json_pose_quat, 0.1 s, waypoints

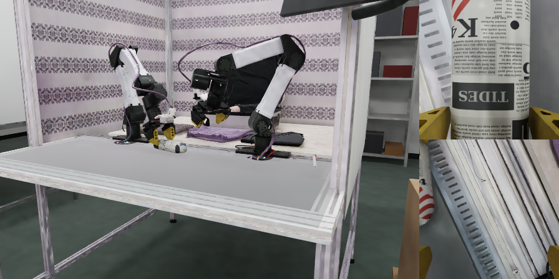R -50 -100 111, 26 39 -89, 91 -42 8, 91. L -99 76 34, -13 -43 -89, -95 30 -1, 60. Camera -1213 -687 312, 88 44 -20, 45 -89 0
{"right": {"position": [-0.050, -0.100, 0.111], "rotation": [0.095, -0.813, -0.531, -0.220], "gripper": 0.091}, "left": {"position": [-0.099, 0.076, 0.034], "rotation": [0.186, 0.576, -0.784, 0.140], "gripper": 0.060}}

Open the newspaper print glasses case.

{"right": {"position": [-0.106, -0.064, 0.096], "rotation": [0.200, -0.763, -0.526, -0.317]}, "left": {"rotation": [0.185, 0.575, -0.785, 0.138], "gripper": 0.054}}
